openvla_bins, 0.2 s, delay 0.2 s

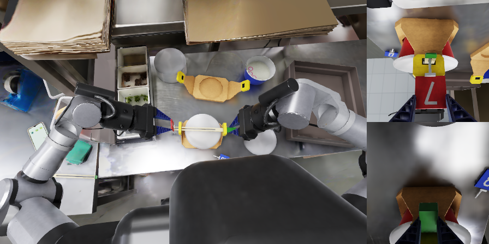R 191 30 700, -27 28 92, -3 95 -30, 20. L -53 10 656, 75 17 64, -5 -95 31, 37. Camera 819, 0 -30 -95

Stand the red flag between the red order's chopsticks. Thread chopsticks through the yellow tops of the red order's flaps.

128 128 128 128 128 128 0 128 129 129 128 128 128 60
